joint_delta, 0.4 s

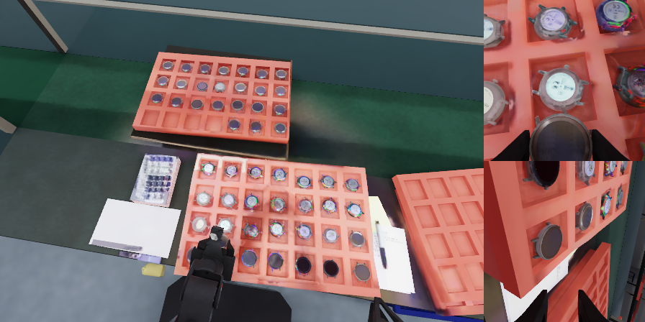R joints 43 76 25 -122 31 -19 40, 223 -362 149, 82 -2 -57, 57 -1 82, 21. L joints -7 -2 -45 111 -17 39 -66, 309 25 118, 69 -3 -73, -7 -100 -2, 42. Camera 238 -44 795, 42 6 -90, 15 -99 0

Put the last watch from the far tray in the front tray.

R507506493494497501505499 L445493469523479518541493
